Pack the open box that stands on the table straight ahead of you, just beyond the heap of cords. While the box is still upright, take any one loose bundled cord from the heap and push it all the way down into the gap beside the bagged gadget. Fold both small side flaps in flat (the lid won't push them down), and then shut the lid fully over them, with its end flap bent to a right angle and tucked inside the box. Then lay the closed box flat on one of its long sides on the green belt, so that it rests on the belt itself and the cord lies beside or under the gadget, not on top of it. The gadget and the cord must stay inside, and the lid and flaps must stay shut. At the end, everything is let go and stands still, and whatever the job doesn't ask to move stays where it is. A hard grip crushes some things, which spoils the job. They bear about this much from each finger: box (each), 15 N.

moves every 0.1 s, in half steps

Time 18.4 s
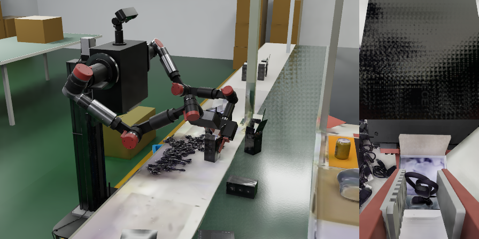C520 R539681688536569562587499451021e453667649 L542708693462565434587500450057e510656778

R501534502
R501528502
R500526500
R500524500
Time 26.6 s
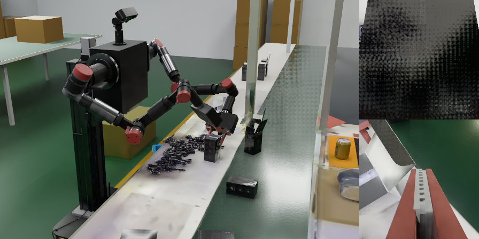C520 R548674672555579528546499411000e456664658 L542699693462565434587500450064e509655776

R501498502
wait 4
R503546492 L500498500500500500495
R508590482 L500498500500500500495
R526584507 L500500500500500500495
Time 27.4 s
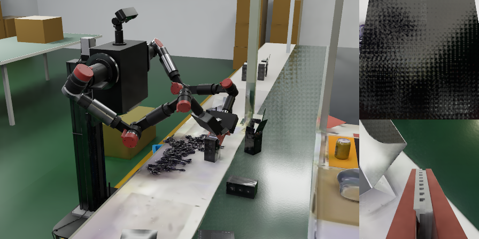C520 R548684671555578528547499412000e452668658 L542698693462565434587500450060e509655776

R546562538 L500500500500500500495
R521514533
R490476514
R481470512
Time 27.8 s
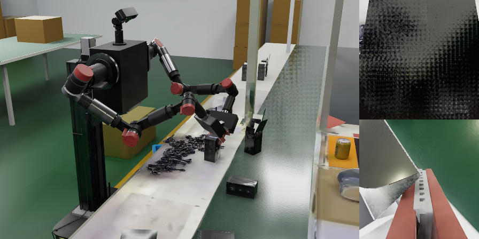C520 R552688677555578529547500412000e452668661 L542698693462565434587500450057e509655776

R478472515
R477476519
R479480523
R481486529
